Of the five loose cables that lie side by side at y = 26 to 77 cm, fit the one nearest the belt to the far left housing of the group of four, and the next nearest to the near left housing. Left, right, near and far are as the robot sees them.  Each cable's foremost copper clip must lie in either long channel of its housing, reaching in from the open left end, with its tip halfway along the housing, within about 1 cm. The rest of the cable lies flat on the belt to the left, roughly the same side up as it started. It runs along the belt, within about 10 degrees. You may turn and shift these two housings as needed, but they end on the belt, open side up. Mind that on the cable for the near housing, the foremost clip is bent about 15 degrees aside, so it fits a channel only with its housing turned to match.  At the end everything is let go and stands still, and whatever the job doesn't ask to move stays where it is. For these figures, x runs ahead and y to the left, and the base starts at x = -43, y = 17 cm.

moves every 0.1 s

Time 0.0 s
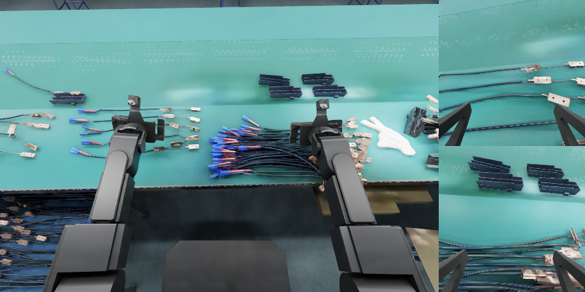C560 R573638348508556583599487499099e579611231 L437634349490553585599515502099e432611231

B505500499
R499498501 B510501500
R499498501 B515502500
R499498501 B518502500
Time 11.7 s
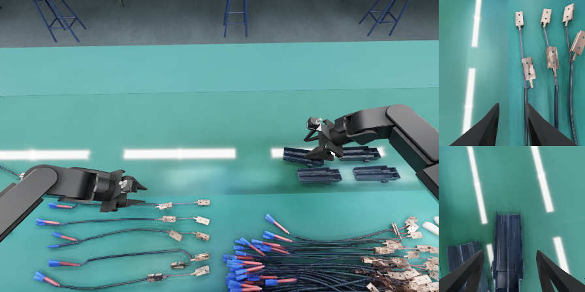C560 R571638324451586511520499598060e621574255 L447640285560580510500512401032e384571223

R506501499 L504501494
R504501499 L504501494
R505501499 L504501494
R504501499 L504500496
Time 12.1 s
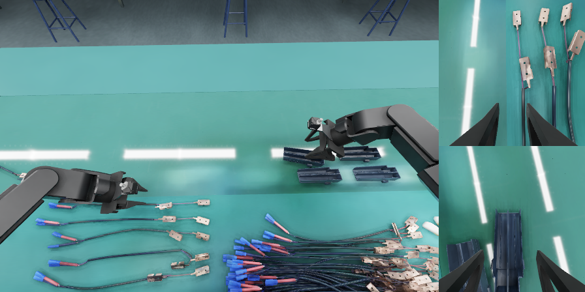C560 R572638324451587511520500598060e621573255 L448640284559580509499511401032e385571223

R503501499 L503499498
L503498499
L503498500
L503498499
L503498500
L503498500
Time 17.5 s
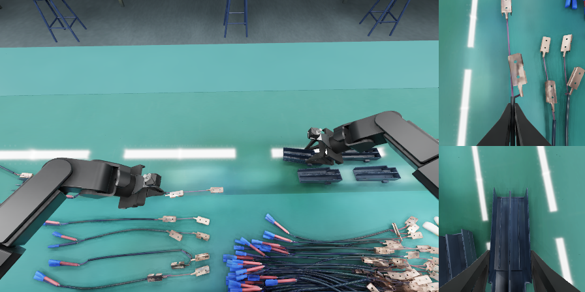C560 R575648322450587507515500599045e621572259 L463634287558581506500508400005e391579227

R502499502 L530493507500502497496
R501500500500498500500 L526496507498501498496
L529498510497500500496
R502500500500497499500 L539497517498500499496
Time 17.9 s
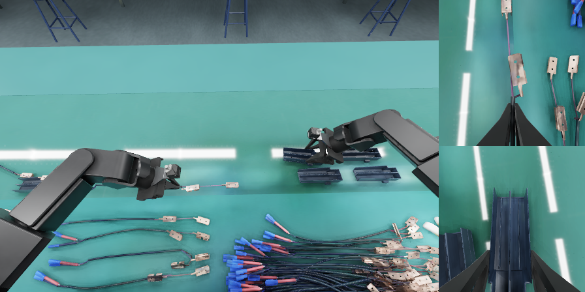C560 R575648322450587507514500599045e621571259 L472634290558582504498506400005e396583234

R501499502 L529497509498500497496
L525499509498500499496
R501500499499498500500 L526501511497499500496
R500500499499497500500e501492508 L539497516497500498496
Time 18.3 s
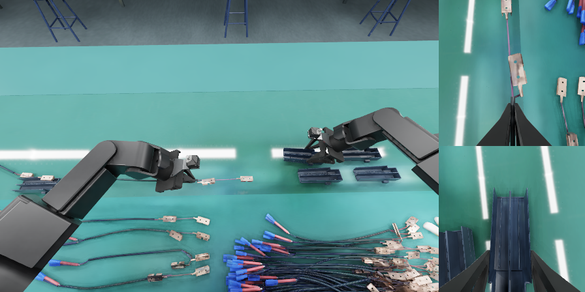C560 R575648322450587505511501599045e620570261 L485633295558581501499502400005e405588242

Re501492507 L529497509498500498496
R503498501500498500500 L525499509498500499496
R503500500 L527500510496500500496
R504501500500498499500 L539497515497500498496
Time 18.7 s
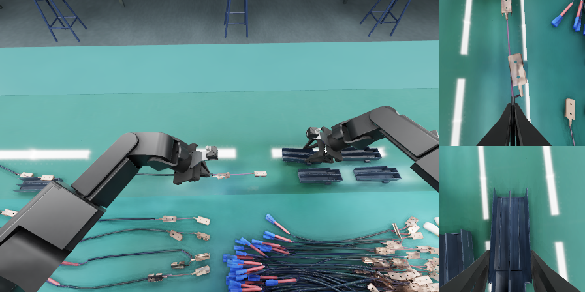C560 R574648323450586503508501600045e620569263 L496633300558581498499499400005e413591250

R502499501 L530496510
R503499501500498500500 L525499507497500499496
R503499501500497500500 L526501510496499501496
R503500500500497499500 L537497515497500499496
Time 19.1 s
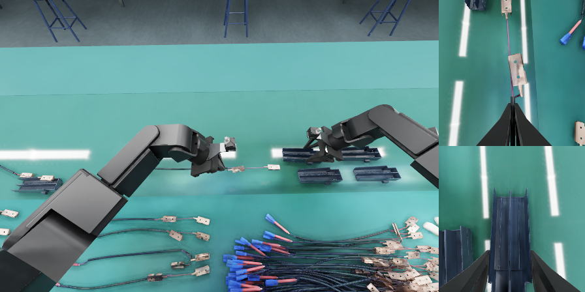C560 R575648323450586503506500600045e620568264 L506633305558581496499496400005e422592257

L530495509498501498496
R501501500 L525499509497500499496
R501501500500497500500 L526502511496499500496
R501500500500496500500 L537499515496499499496
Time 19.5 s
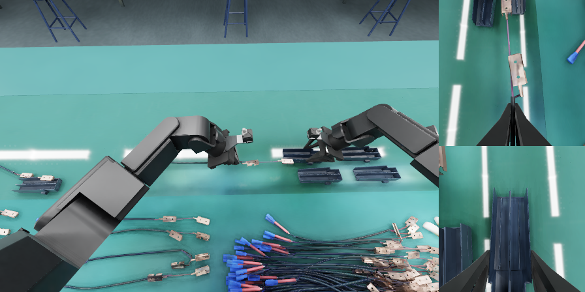C560 R575648323450586501503500600045e620567265 L517632309559581493499492400005e431592264

L529496509
L519505511
R500502499499498500500 L512514514497500501496
R500502499e499494507 L514515516497500501496
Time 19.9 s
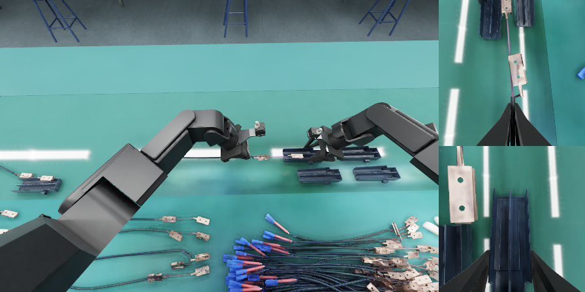C560 R575648323450587500501501600045e620566266 L525634315560580491499490401005e439591270

R499501500500498500500 L517509514
R499500500 L511508509498500500496
L504510506
R499499500500498501500 L502509506
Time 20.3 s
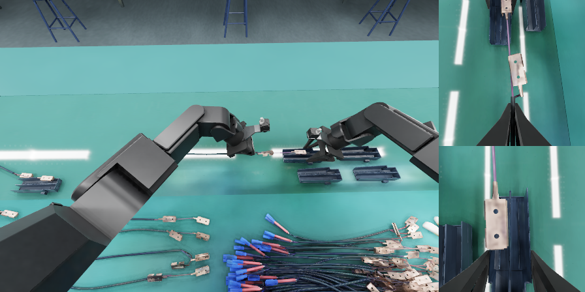C560 R575648323450586499500501600045e620565268 L528638319560579490499489401005e444589275

L502507504
L503506504
R501500501500499500500 L504505504
L503504504
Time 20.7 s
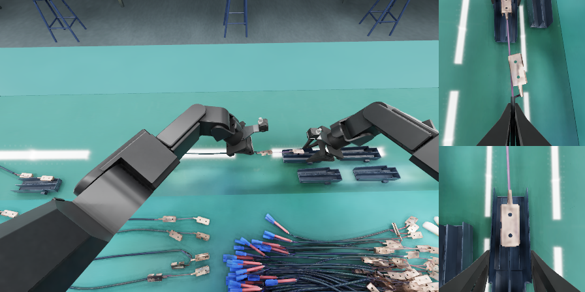C560 R575648323449586498498501600045e619565269 L528640321560579490499489401005e445587277

R501501501 L503504503
L503502501
L503500499
L504499498
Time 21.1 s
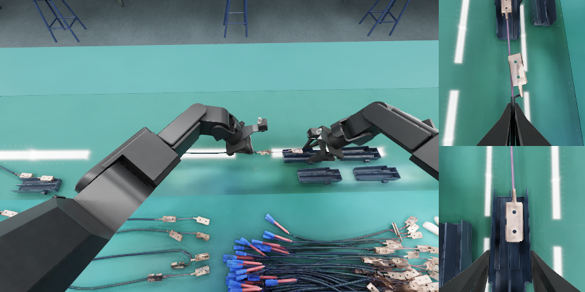C560 R575648323450586498498501600045e619564269 L528641322560580490499488401005e446587278

L504499499
L504499499
L503499499
hold
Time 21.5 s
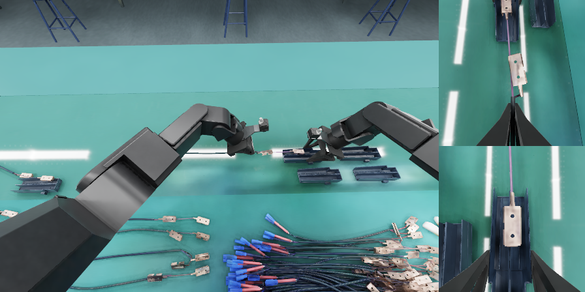C560 R575648323450586498498501600045e619564269 L529641322560579490499488401005e446587278

hold
hold
L500501501
L500503503
L500505505
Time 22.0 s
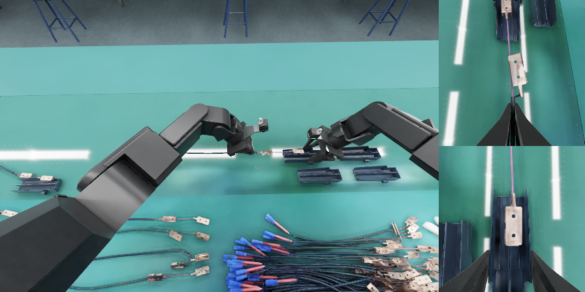C560 R575648323449586498498501600045e619564269 L529642322560579490499489401005e446586278

L500507506
L500508505
L500510502
L499510500
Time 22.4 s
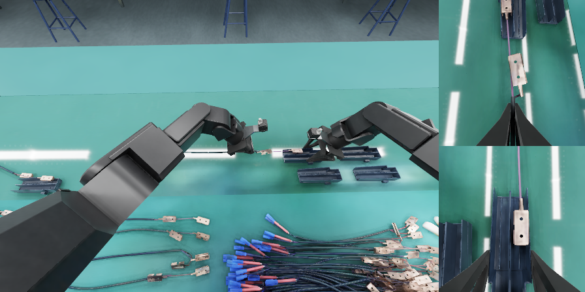C560 R575648323449586498498501600045e619564269 L529645324560579490499489401005e448584281

L499509498
L499507499501499501496
L500506499
L501506497502500500496
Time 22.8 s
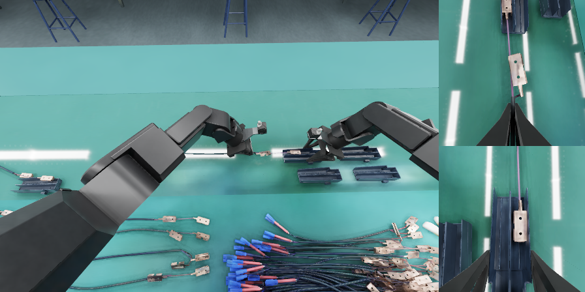C560 R575648323449586498498501600045e619564269 L529648324559580492499491400005e449584281

L501507497
L501505497
L500503497
L500503497
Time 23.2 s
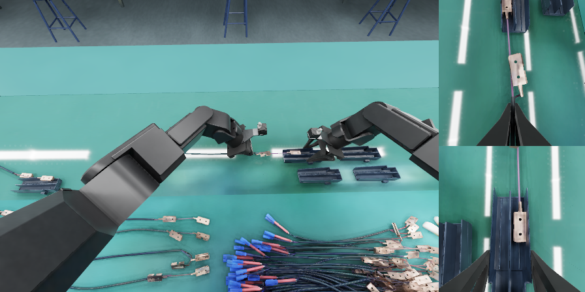C560 R575648323449586498498501600045e619564269 L529648324559580493498492400005e449584281

L500503497
L500503497
L500503497
L500502498
L500502497
L500502497
L500501498
hold
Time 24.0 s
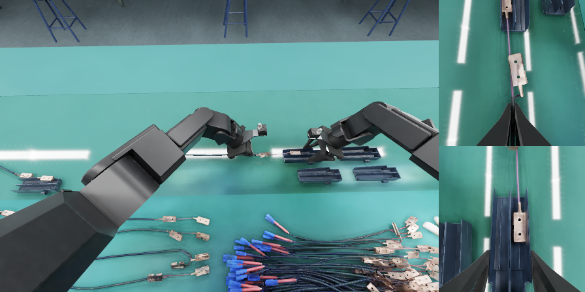C560 R575648323449586498498501600045e619564269 L529649324559580493499492400005e449585280

hold
hold
R500499500500499500526 L500499500500500500520
R500499500500499500526 L500499500500500500520
R499498501500500500516 L500499500500500499516
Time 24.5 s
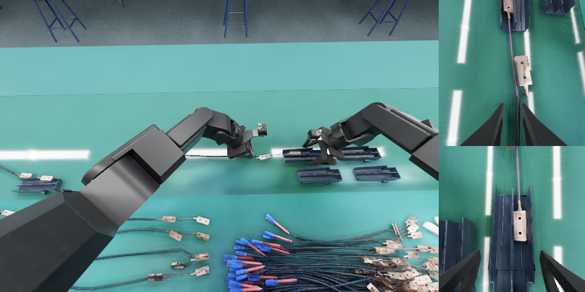C560 R576649323450587497497501600069e619564269 L529649324559580493499492400022e449585280

R499497502
R498497503
R499497502
R499498502
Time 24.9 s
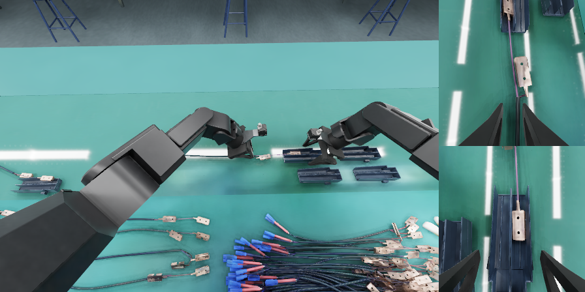C560 R576649323450587498497501600069e619564269 L529649324560580493499492400023e448585280

R499495501 L500486500
R499491500 L500473500
R499486502 L500459499502500497500
R499484502 L494454498504501497500
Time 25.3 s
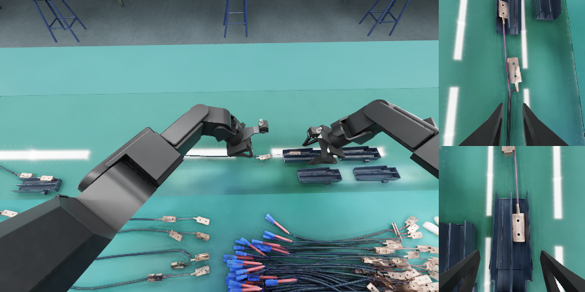C560 R575647323450587497498502600069e620564269 L527642322557582490500488401023e446587277

R500484501 L490457497505501496500
R501484501 L482470491505500497500
R500485499 L475479486506501497500
R501485499 L471485481505501497500
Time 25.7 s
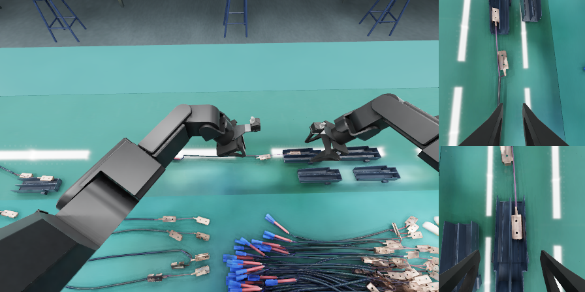C560 R575642324450587497498502600069e622562268 L519634316558581493499492400023e436590270

R502485497e510490496 L469488481505501498500
R502486496e510489496 L472488483506501498500
R506489494501498498500 L472488482505501498500
R501492496 L483489489504501498500
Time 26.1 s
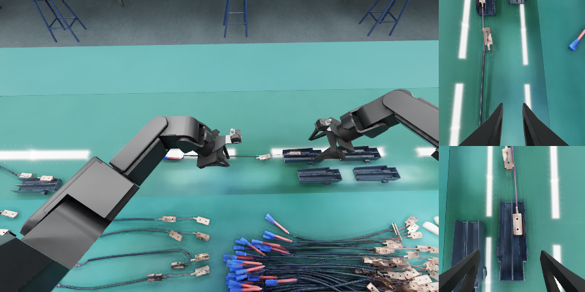C560 R577637323450586498499501600069e625560266 L506634309558581495498495400023e424592260

R500492495 L482490490504501498500
R501491493 L479488487505501498500
R505490490 L469492481505500499500
R504492494e509489496 L479493487503500499500
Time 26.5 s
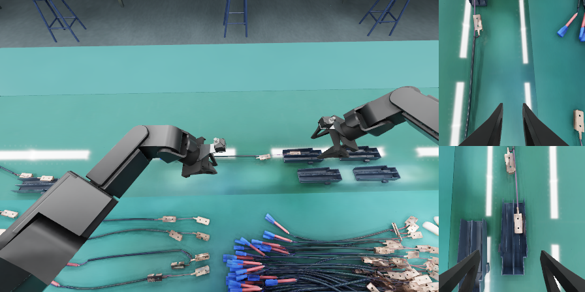C560 R577634322449586499499500600069e627558265 L497633302559581496498497400023e416591253

R503496490e509490496 L481492489504501499500
R505499486499497499500 L480488488505502498500
R505494489 L468492482505501500500
R505497491 L478494488504500500500
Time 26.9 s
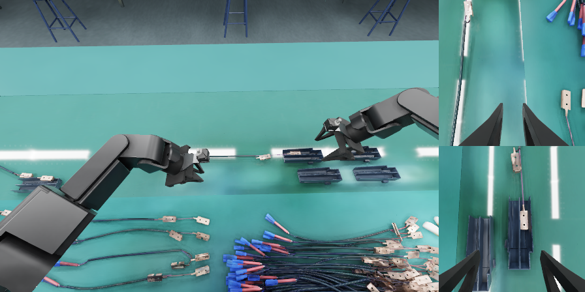C560 R579632319450586498498501600069e629555263 L487633296559581498498499400023e408589245

R503498489 L482491488504501499500
R502499487 L481488487505502498500
R505501484 L468492482505501500500
R505502486 L477494489504500501500
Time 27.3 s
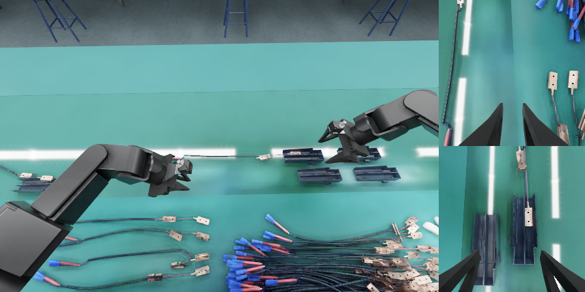C560 R581632317450587498498501600069e631554261 L478633290559581500497502400023e400586236

R504502487 L482492489504501500500
R502501487e507493493 L481489487505502498500
R505503484e508492491 L469492480504501500500
R506503485 L478494488504500501500
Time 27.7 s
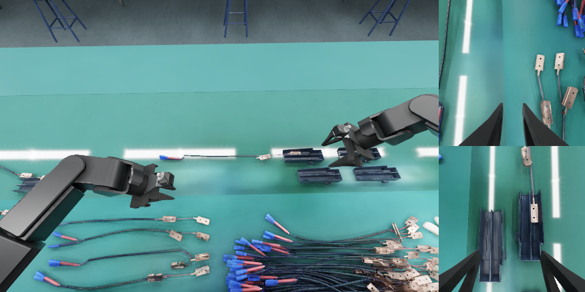C560 R583632314450586499498500600069e633552259 L468633284559581501497504400023e394582228

R503503487 L483491489504501500500
R501506484 L481490487505502498500
R505508481 L469493480505502500500
R505506485 L480493488503501501500
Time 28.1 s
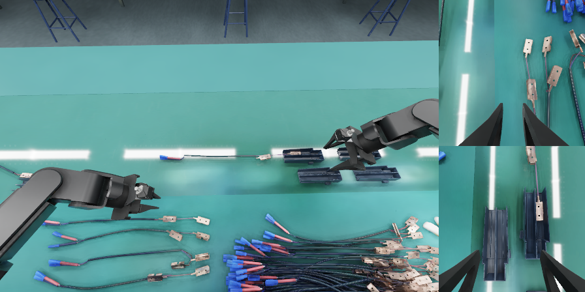C560 R584633312449586499498500600069e634552257 L458634278559580503496507400023e388576220

R502506487 L488495491503501500500
R500507488 L492497492504501497500e490487489
R502509486 L485502487503501501500e488484487
R503508487 L486501487502502502500
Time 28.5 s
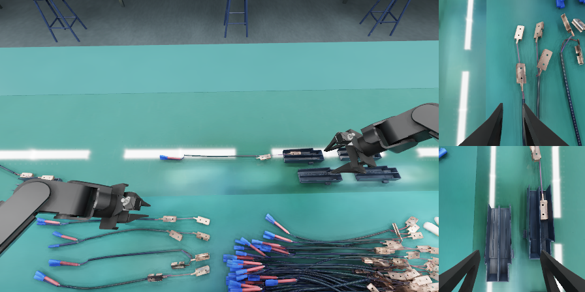C560 R584634310449586499498500600069e635552256 L453636273560580505496509400023e385572215

R502507488 L495497492503501499500
R502506488 L496496496503501499500
R501508488 L498497497
R501510489 L499500501503501500500
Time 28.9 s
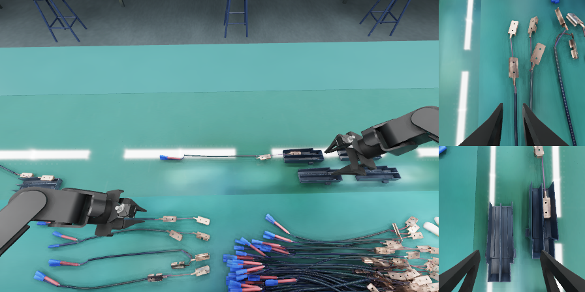C560 R585636309449586499498499600069e635552255 L450637271560580506496510401023e384570213

R501511488 L501501500
R501512488 L502503498
R500512489 L501504498
R499510490 L502503497
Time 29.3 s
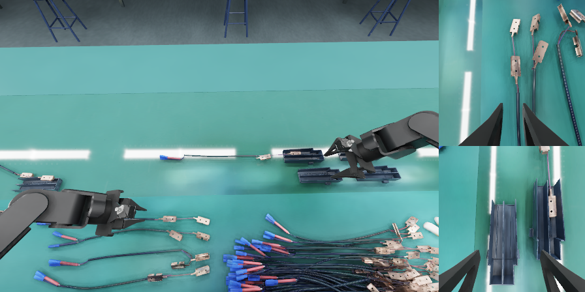C560 R585638308449586499497499600070e635553255 L450638271560579507495513401023e384570212

R500507491 L501503497
R500506492 L501502498
R500506492 L501501499
R500506492
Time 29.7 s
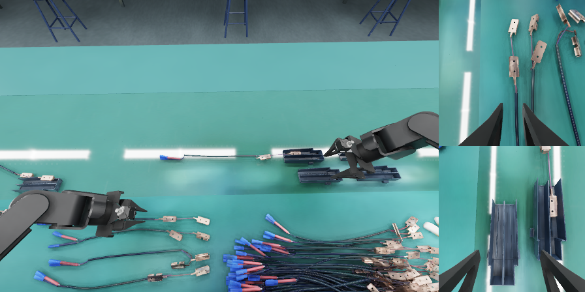C560 R585638308449586499497499600070e635553255 L450638271561579507495512401023e384570212

R500506492
R500504494
R500501498
hold
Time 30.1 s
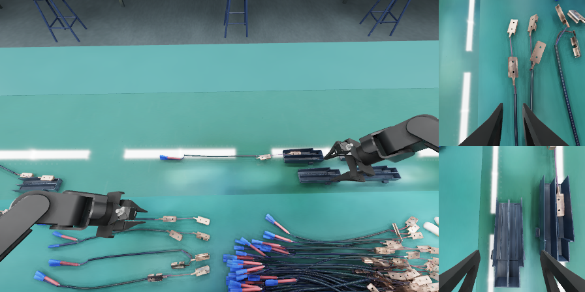C560 R586640306450586498497501600070e635553255 L451638270561579507495512401023e384570212

hold
R499503499501500499500 L500504500
R499506498 L499507500
R497509495 L500511500
R496511497 L501513501
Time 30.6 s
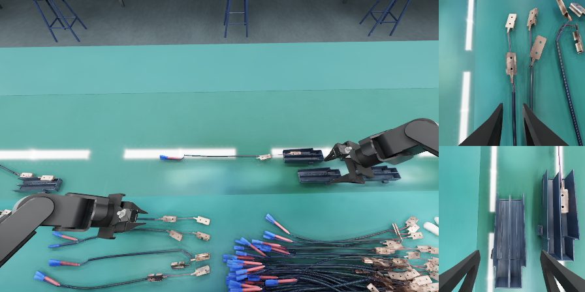C560 R586642305451587499497499600070e635554254 L450642270560580506495512401023e384570212

R495508499 L501508502
R496508499 L500507503
R498509500 L500507506
R499510499 L501507505
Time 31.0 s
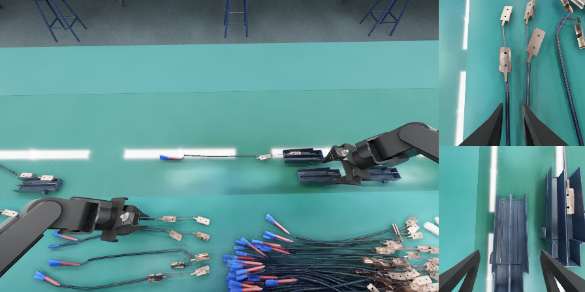C560 R586645305451587499497499600070e634555255 L450646269560580505495511401023e385572213

R497507499 L501502506
R497506500 L500502507
R498506500 L500504507
R498508500 L501505507
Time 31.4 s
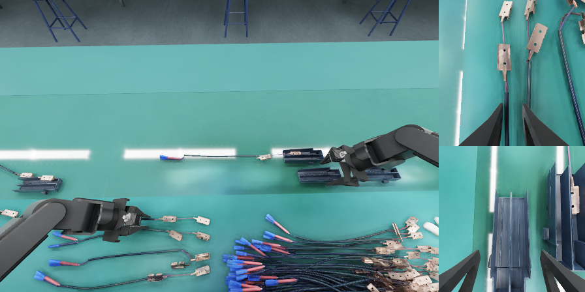C560 R586647305451587499497499600070e633557255 L450648269560580506495511401023e386572213

R498508500 L501505506
R498506500 L500502507
R498503500 L500499507
R498501500 L501497507
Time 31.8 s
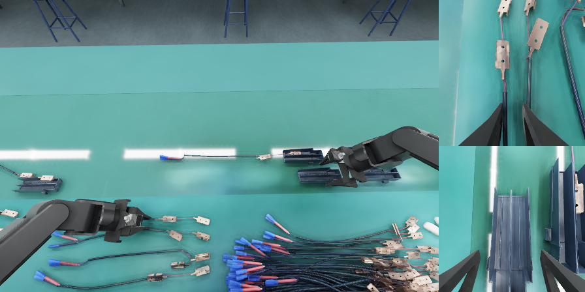C560 R586648305451587499497500600070e632557256 L450650269560580505495511401023e386573213

R498501500 L501497507
R498501500 L501497507
L501498505
L501499502
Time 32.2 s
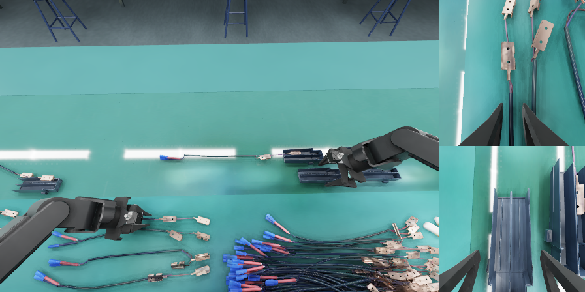C560 R585649305450587499497500600070e632558256 L450649270560579506495512401023e386573214

hold
hold
hold
R500499500500500500470 L500499500500500501477
R500499500500500500470 L500499501500500501477
